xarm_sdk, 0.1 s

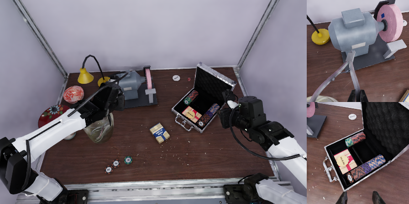R 297 -299 212, 73 20 -66, 27 -96 0, 35. L 387 158 219, 75 -14 -65, -18 -98 0, 8. Camera -90 -2 882, 56 0 -83, -3 -100 -2
right.set_servo_cartesian([297.1, -298.9, 212.5, 179.7, -48.8, 15.7])
right.set_gripper_position(315)
left.set_servo_cartesian([387.4, 158.3, 219.4, 179.6, -49.6, -9.8])
left.set_gripper_position(70)

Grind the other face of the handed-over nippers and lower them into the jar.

right.set_servo_cartesian([296.9, -298.9, 212.4, 179.7, -48.7, 15.7])
right.set_gripper_position(324)
left.set_servo_cartesian([355.1, 245.7, 209.9, 185.7, -38.5, -18.2])
left.set_gripper_position(0)
